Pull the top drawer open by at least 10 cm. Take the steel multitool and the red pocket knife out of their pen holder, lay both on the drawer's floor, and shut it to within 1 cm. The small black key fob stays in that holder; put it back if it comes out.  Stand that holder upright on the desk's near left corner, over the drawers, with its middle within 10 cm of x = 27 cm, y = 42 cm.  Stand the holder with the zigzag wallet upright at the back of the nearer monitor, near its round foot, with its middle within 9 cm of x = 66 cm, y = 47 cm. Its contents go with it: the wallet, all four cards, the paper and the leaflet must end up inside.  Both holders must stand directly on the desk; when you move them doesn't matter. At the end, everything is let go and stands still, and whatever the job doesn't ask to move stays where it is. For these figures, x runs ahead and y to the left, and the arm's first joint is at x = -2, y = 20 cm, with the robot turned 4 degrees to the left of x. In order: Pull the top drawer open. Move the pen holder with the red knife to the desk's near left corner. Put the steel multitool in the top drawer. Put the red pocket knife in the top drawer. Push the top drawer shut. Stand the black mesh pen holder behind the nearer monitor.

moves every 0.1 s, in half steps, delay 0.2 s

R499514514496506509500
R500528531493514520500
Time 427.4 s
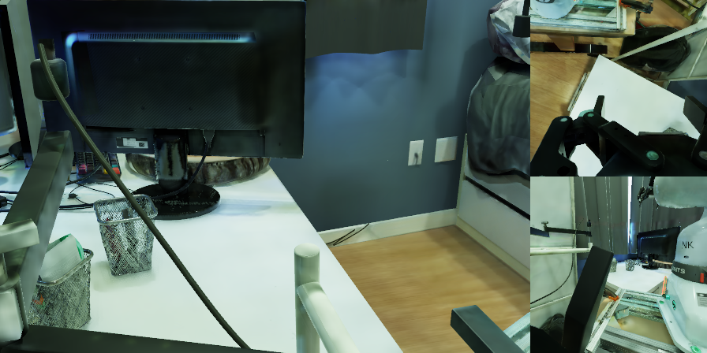C521 R533518428500594466424478438088e628451379

R500556558486526539500
R503576580481534553500
R507594598476544568500
R510604606475548575500
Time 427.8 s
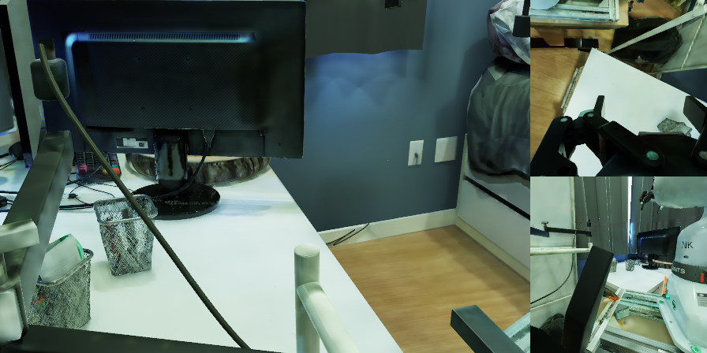C521 R531524435484591462422465448088e629451380

R510608610476552580500
R508610611476554580500
R506618611476552577500
R504628612477550574500
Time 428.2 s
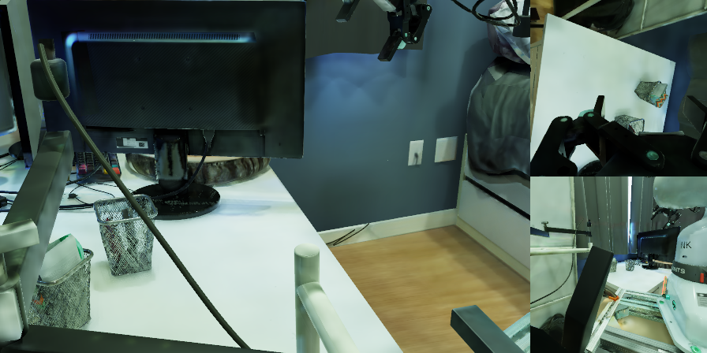C521 R532540452441570461434430474088e630450385

R503646606481542565500
R502664604483538557500
R503682587487528545500
R504692581494520536500e187596776
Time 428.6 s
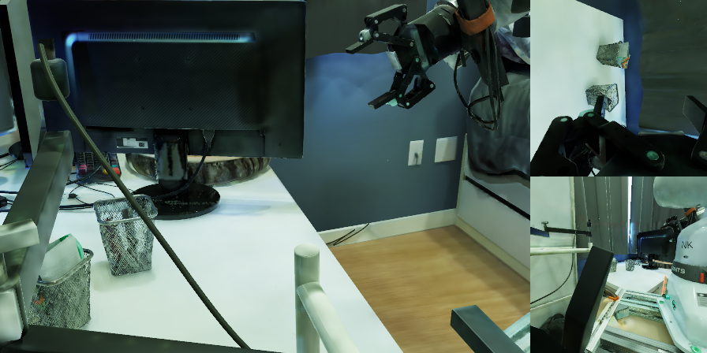C521 R533555464410535473464407500088e620448404

R506668564498512520500e242604724
R515700540497504511500e265650719
R520720518498500508500
R514716501502496511500
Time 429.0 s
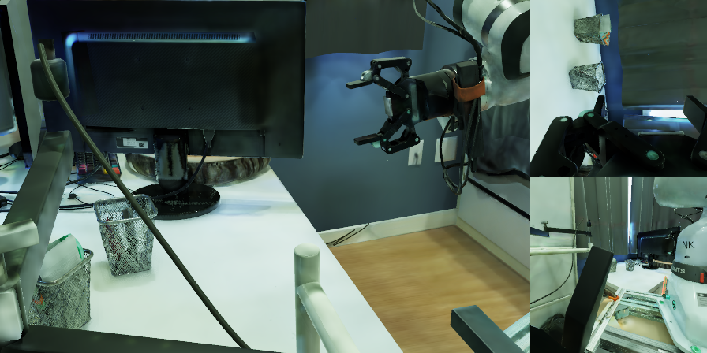C521 R533573473403518482481402505088e592455432

R510708494503492510500
R506700487506490510500
R503690486508488509500
R502680487509490511500
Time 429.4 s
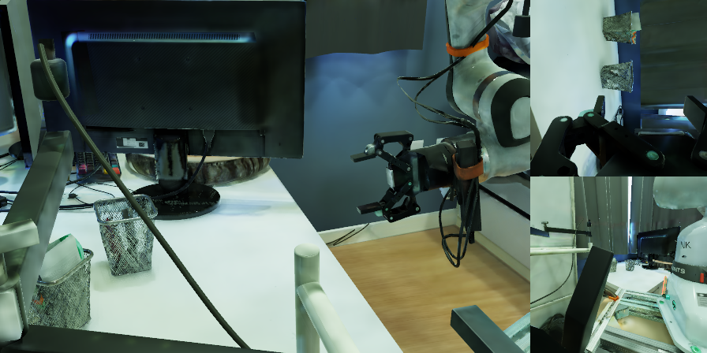C521 R535603470403517481482402503088e572479455

R502670487507490512500e494684580
R500640493507492512500e508654560
R501610497506494510500
R500566507505498509500
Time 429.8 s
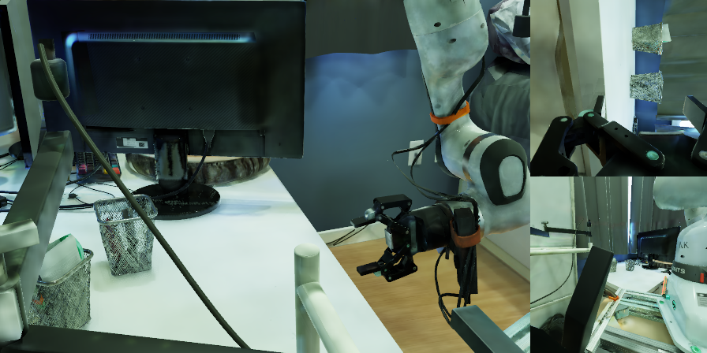C521 R536628465404516475484401499088e566502467

R497532514503500510500
R493508516502502508500
R491496517502502508500
R492494514503502505500
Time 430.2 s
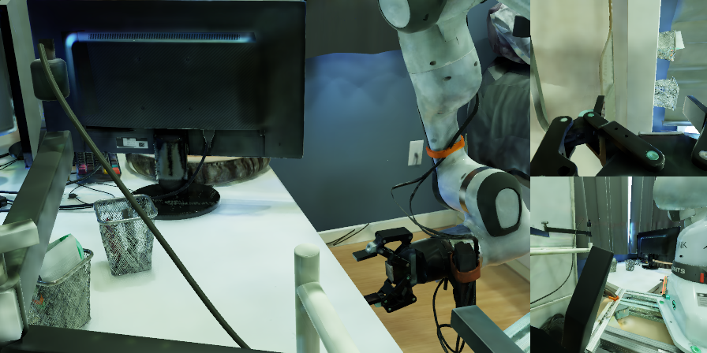C521 R537637465405515474485401498088e567514471

R494494513503502505500
R496494509503502505500
R499496505
hold
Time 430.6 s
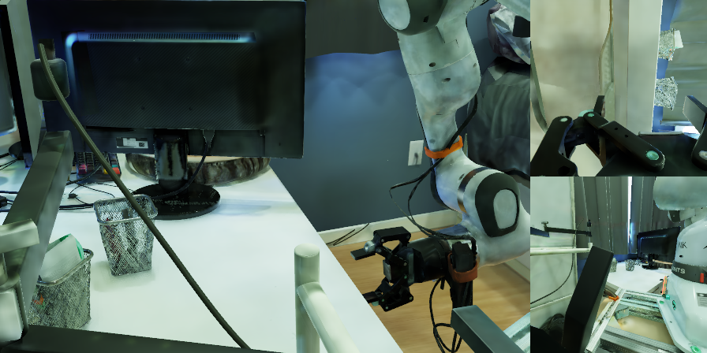C521 R536637466404513474487401497088e567514471

hold
hold
hold
hold
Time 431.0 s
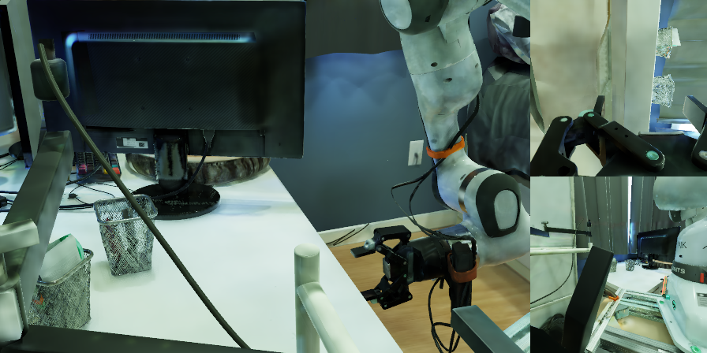C521 R536636467404512475488401497088e568514472

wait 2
R491504496
R483508494
R474510492
R471510490
R469508488
R467508487
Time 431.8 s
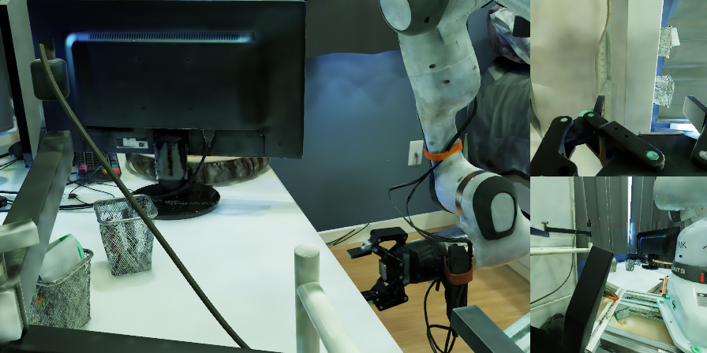C521 R533636466404511476490401497088e567515471

R461508486
R456510484500498493500
R453508484500498493500
R453506484500498493500
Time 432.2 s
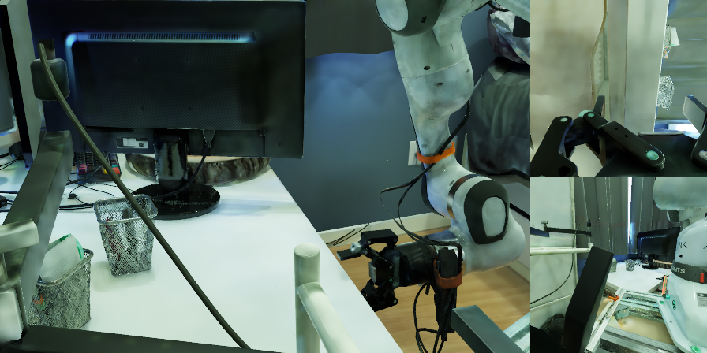C521 R528637464403509476491400497088e565515470

R457504486499498491500
R462504490499498491500
R470510492498498489500
R480514493498498489500
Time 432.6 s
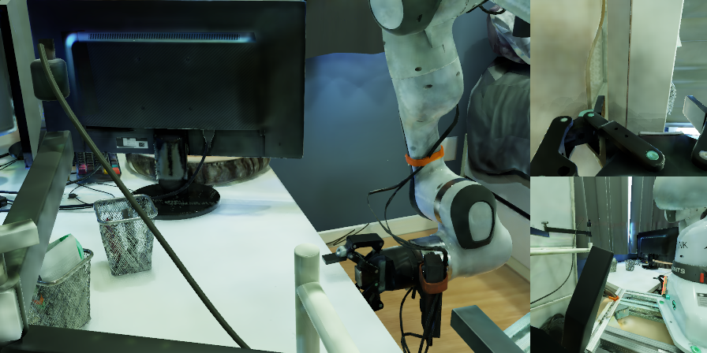C521 R521637462403509476492400496088e563515469

R492526498500498481500
R501536502502498476500
R509544504503498466500
R516550504507500456500
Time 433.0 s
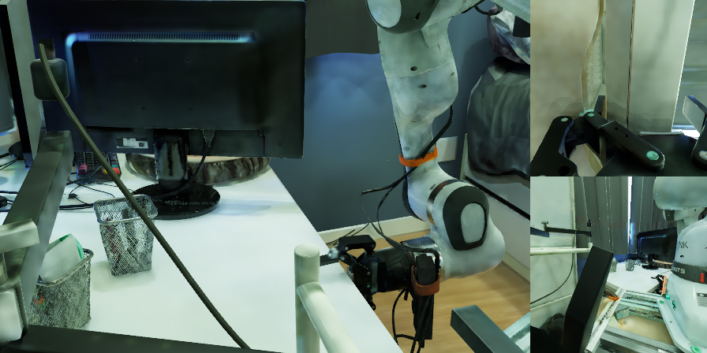C521 R519637462403509476491400496087e562514468

R527554507509500448500
R538558510512500442500
R551558511512500439500
R563558516512502439500
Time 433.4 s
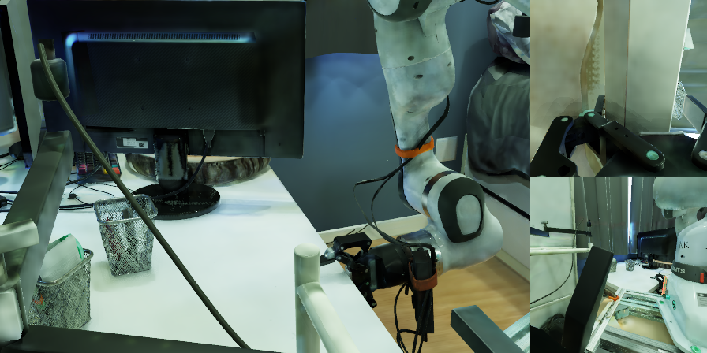C521 R519638462405520475481402494087e559508465

R580558520512502442500
R594556525511504444500
R605552528509504453500e498470485
R612550531509506457500e504480495
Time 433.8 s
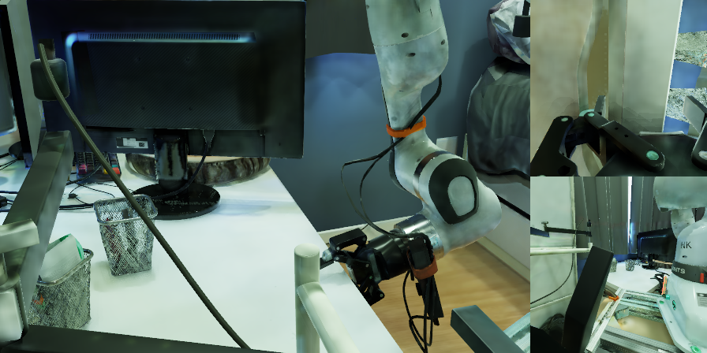C521 R522640462411538475464407489087e556500460

R616548531507504461500
R618546530506502464500
R618546530507500461500
R618546530507500461500
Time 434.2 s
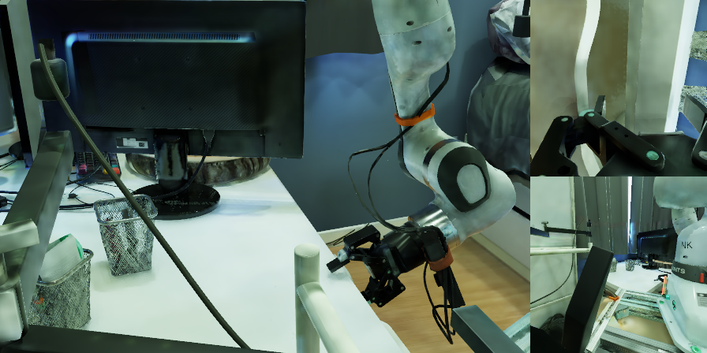C521 R532642465415547478454412487087e557497458

R616546526507500461500
R615542525507500461500
R613538521505500462500
R614534518505500465500
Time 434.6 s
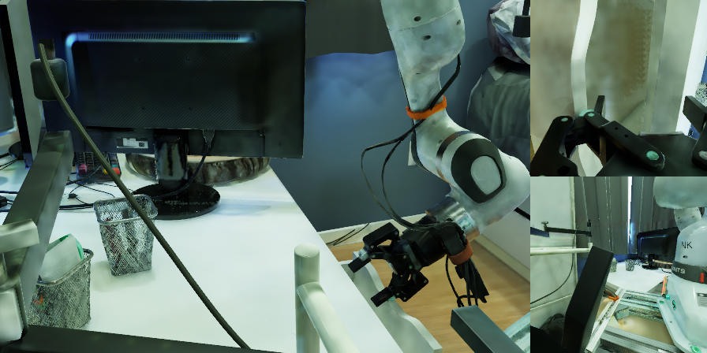C521 R543644469420556480446417485087e558496459

R609526514504498467500
R605520512502498473500
R595514511501498478500
R587510509500498484500
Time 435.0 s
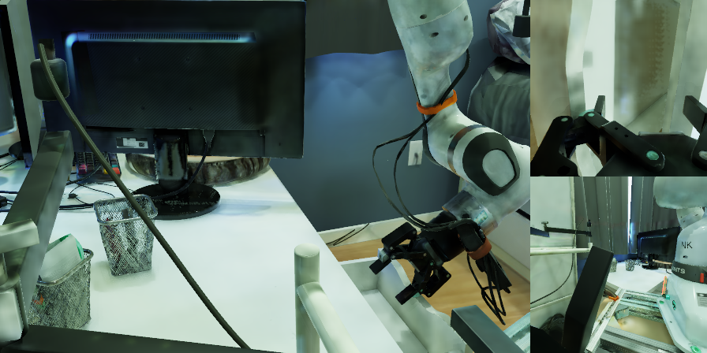C521 R554646473426564482438423483087e559495459

R572500504499498487500
R559490502500498488500
R541472499499498491500
R530452496499498491500
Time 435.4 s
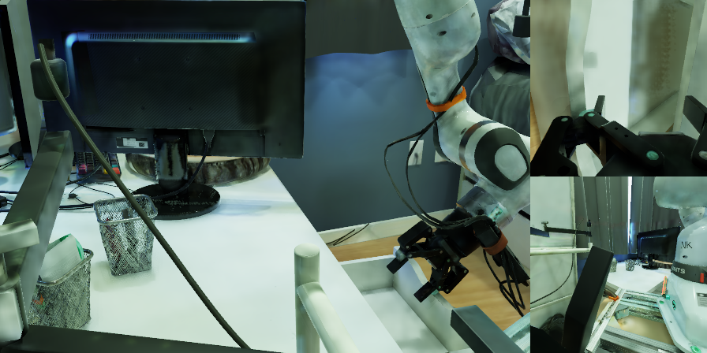C521 R562646474428567482435426483087e560495460

R523434496501500490500e522420466
R515418494501502490500e525400452
R507428491499502491500
R503442489498502492500
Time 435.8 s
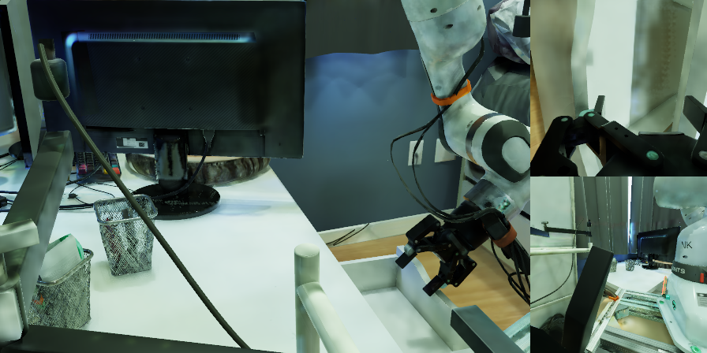C521 R565642475430569482434427481087e562492459

R503460489498502492500
R506474487498502492500
R509482488496502493500
R509484488496502493500
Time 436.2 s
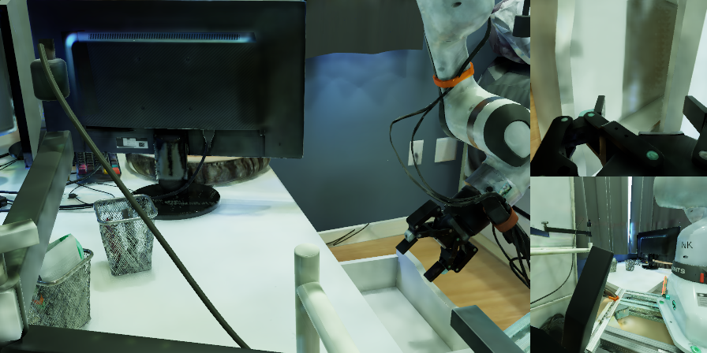C521 R564637475430569482434428481087e563486456

R507484491497502495500
R502486496
R500490500
R500496500
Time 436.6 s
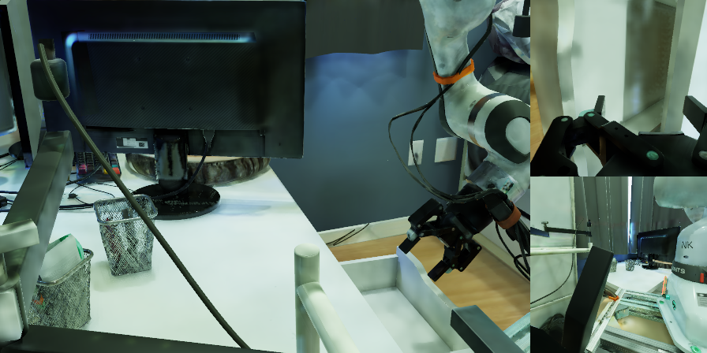C521 R565636474432571482432429482087e564484455

hold
R503504501
R501504502
R501504502
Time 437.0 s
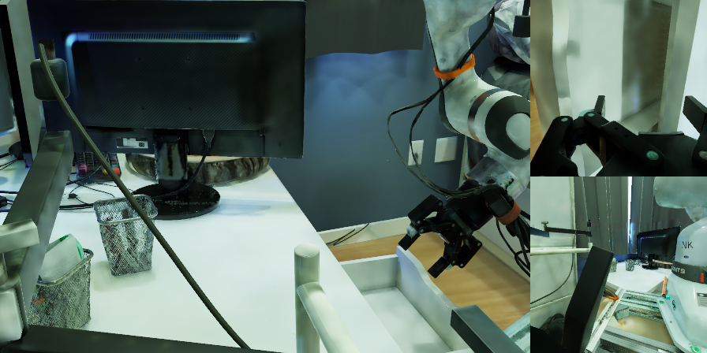C521 R565634474432571482431429483087e564481453

R501504502
R501504502
R501504502
R501504502
R501504502
R494482501502500492495
R485458502504500484495
R463414501509500472484
R440372496511500463489
R407342488514502461480
R383328479515502463489
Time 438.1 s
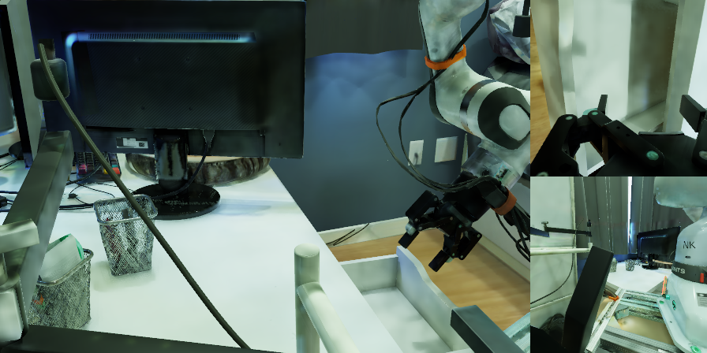C521 R565630477443581483422441479072e565473443

R361340471517504469482
R353358469516504476491
R345390471516504484486
R343418475516502488494
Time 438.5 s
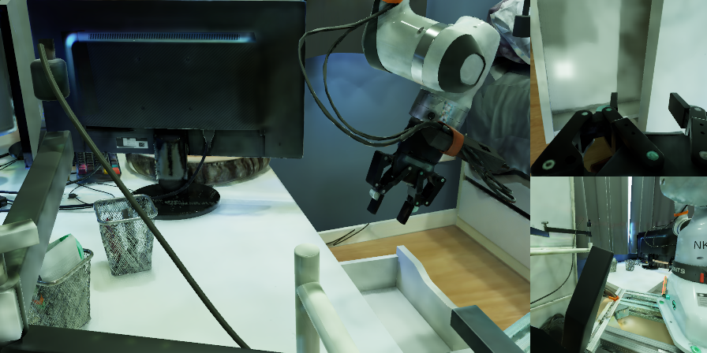C521 R546608477464593490411463474053e575454422

R341448479514500489491
R337468485514498489500
R334480495514498489493
R332490503515498486500
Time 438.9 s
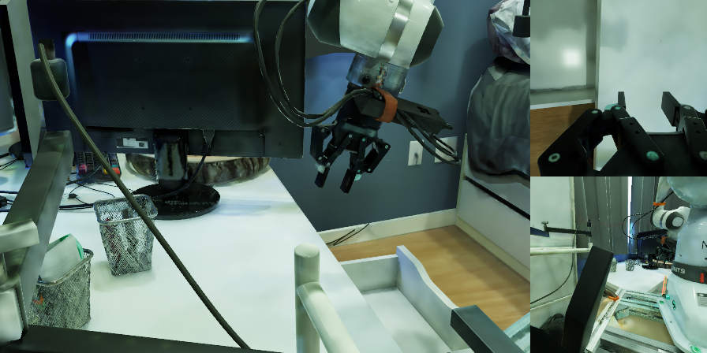C521 R522596474469595498409470470043e582450414

R332498507516498484491
R328502509516498484495e381552464
R327506508516498484492e378562463
R326508506513498483500
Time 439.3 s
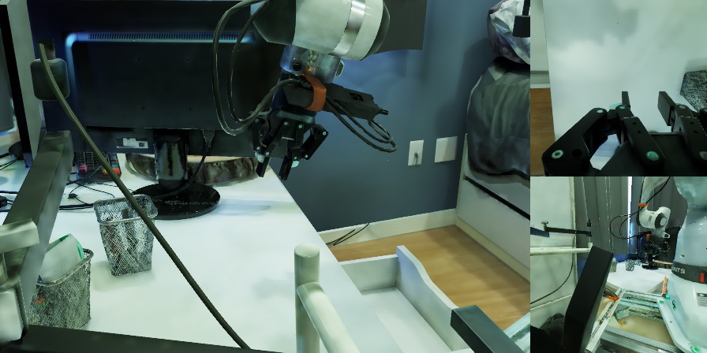C521 R497591474472596505409475467034e572453409

R333508505511498484493
R336508507511498484500
R364512507510498485495
R393514508508498486500
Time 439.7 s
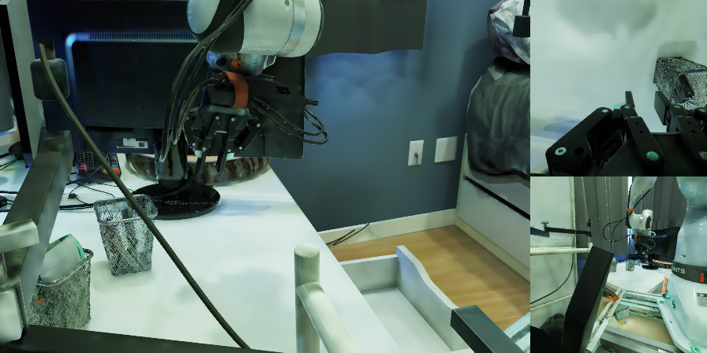C521 R472588473476596512409482464026e559460404

R436518510504498488500
R467518508503500489500
R490516506499500491500
R498512501498500492500
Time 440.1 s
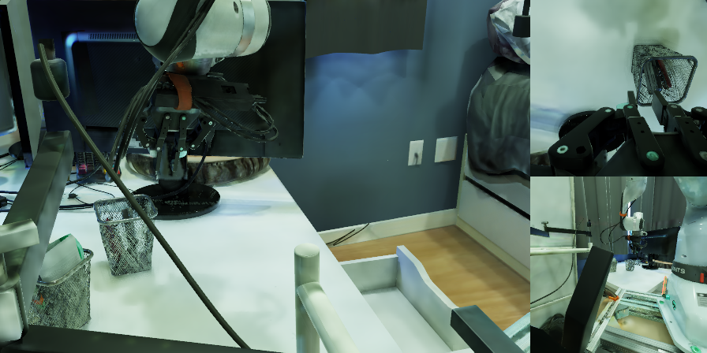C521 R458589474479597516408486462025e551467401

R502510496498500492500
R501510495496500493500
R501510495
R500508496
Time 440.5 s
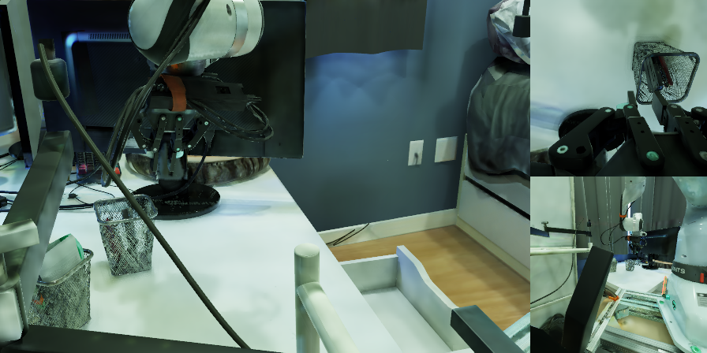C521 R458589475481597515408488462025e549469401

R499506498
hold
hold
hold
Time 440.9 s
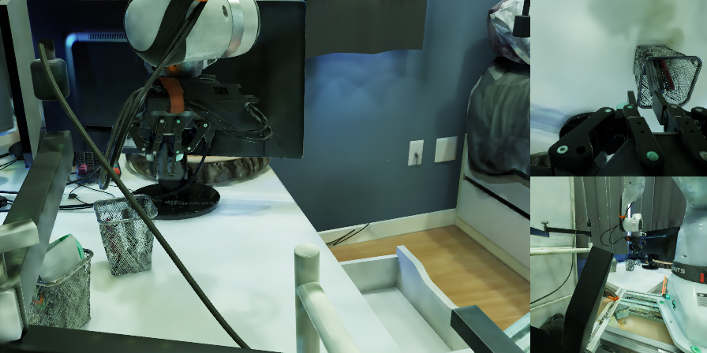C521 R458590474483597515408490462025e548470400

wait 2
R492520502
R484542508
R474566511501502502500
R467584515
R467586519
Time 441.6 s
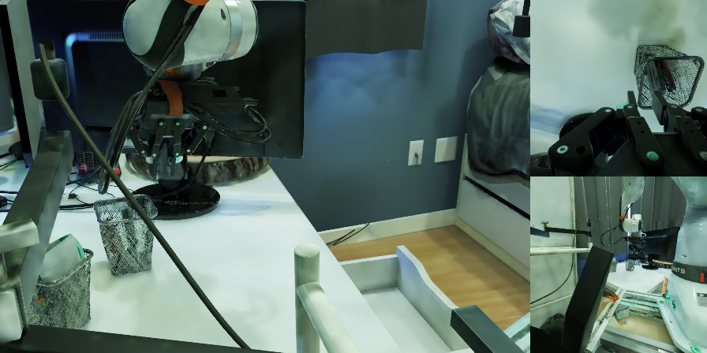C521 R457593475484598515408490463025e546472400

R469580523
R471570522
R473562521501498506500
R477542516500496507500
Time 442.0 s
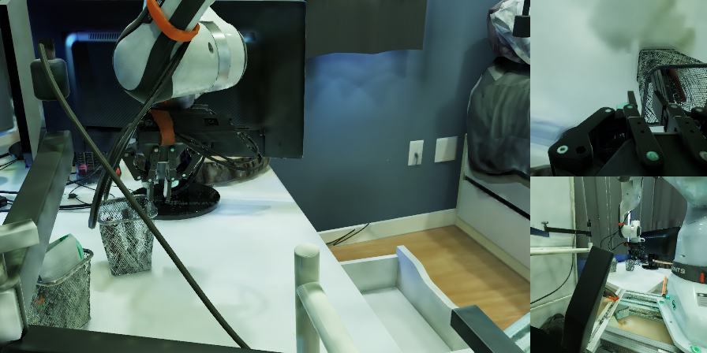C521 R455605476486598515407492465025e540479402

R479524512500496507500
R483510510500496507475
R485502506500496507475
R487500505500496507478
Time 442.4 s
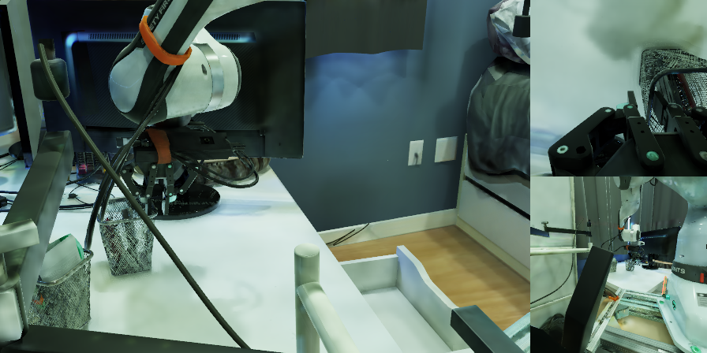C521 R454610477486598516407492465022e537483403

R490502503499496505488
R496504505500496504495
R497502502500498504495
R497502499501498502495
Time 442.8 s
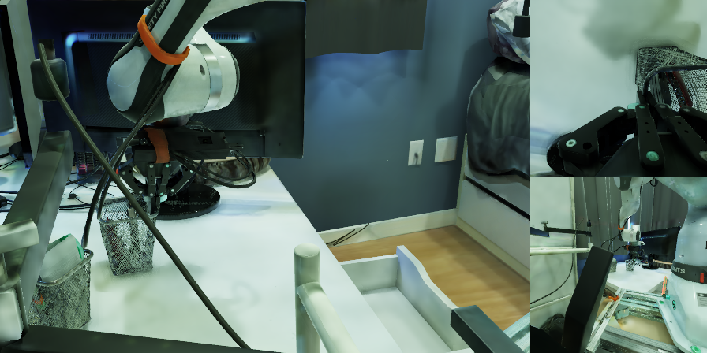C521 R452610478484597515407490464004e537484404

R500502496
R500502496
R500502496
R502502496
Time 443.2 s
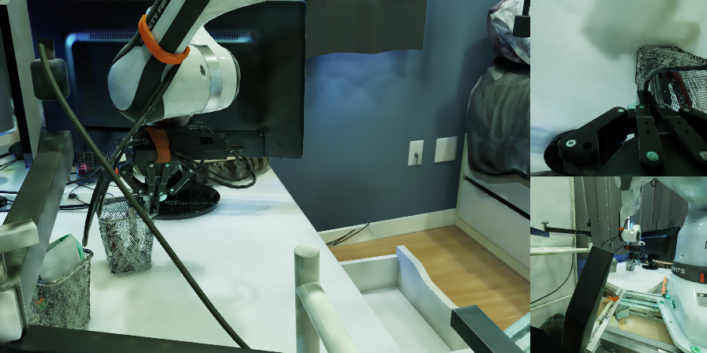C521 R452610479483597516407489464004e537484405

R502482496
R502460496
R502442496
R502424496
R505426497
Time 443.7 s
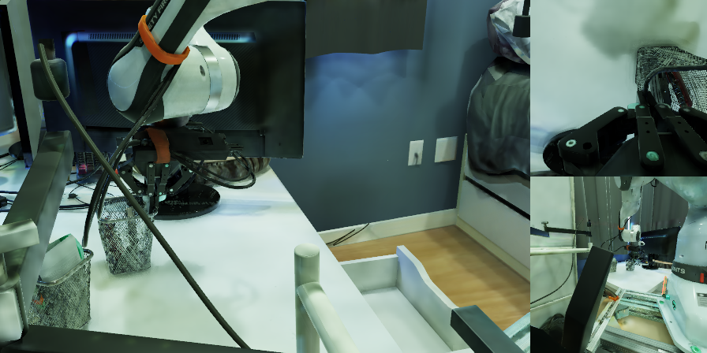C521 R452609478482597516408489463004e537483404

R510438497
R514452496
R519464496
R520470498
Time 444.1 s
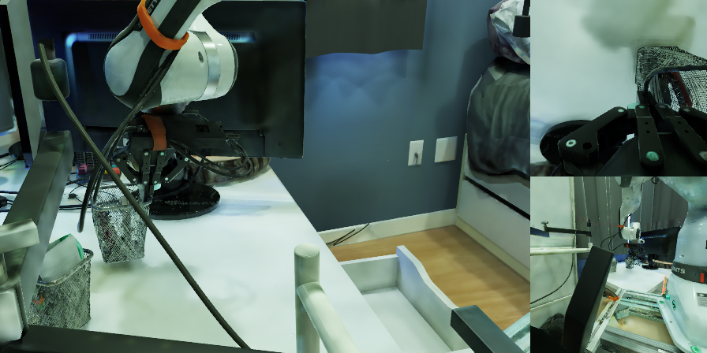C521 R450604478481597516408488462004e539481404

R520470498
R516472495
R510478494
R506486494
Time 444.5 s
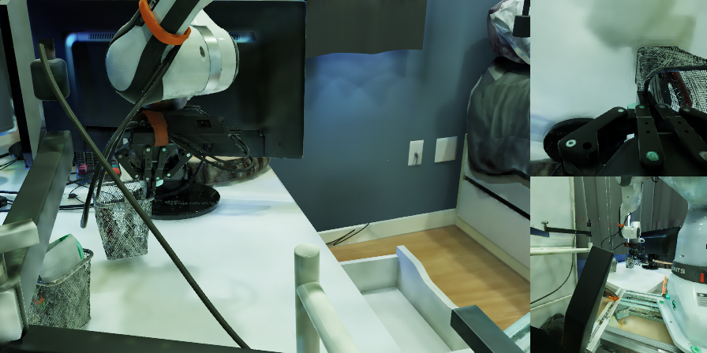C521 R452602479482597516408490462004e540480403

R503496498
hold
R498506504
R496506505
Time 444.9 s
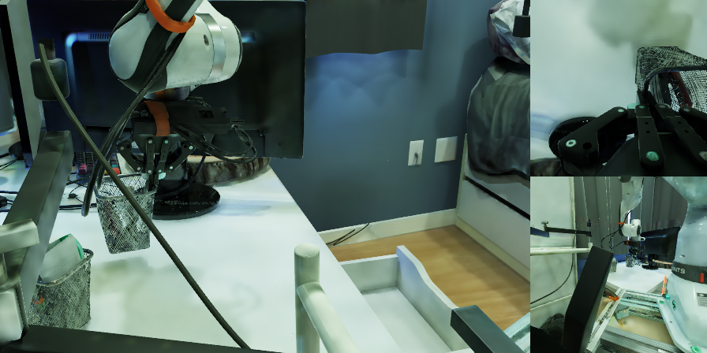C521 R453599477483597515408489464004e541478403

R493504504
R493504504
R493504504
R493504504
R493504504
R493504504
R507504496500488500495
R521502488500476500495
R546502472501452502495
R572500457499434503495
R600492440498416504495
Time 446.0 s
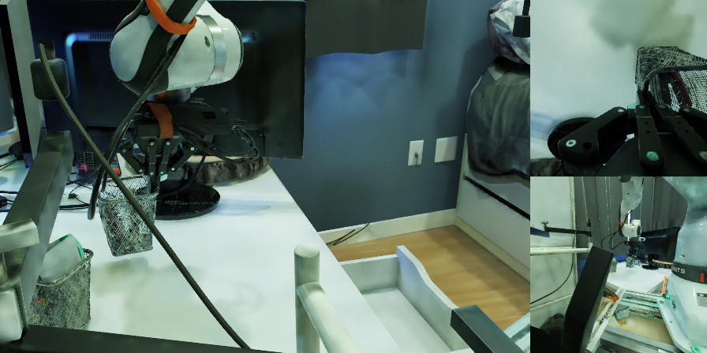C521 R454601477483597515411491456004e542476404

R615482427493406504495
R618474418492400507495
R618468413492398507495
R611468413495398508495
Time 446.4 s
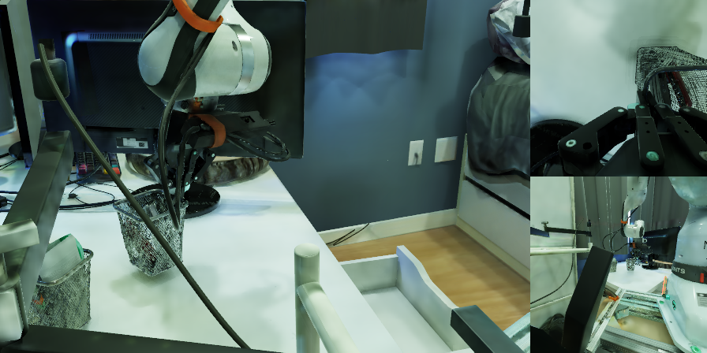C521 R467604471481598506436493423004e549470408

R606470413495398508495
R598476414498396508495
R593478414497396507495
R589482414496398505495
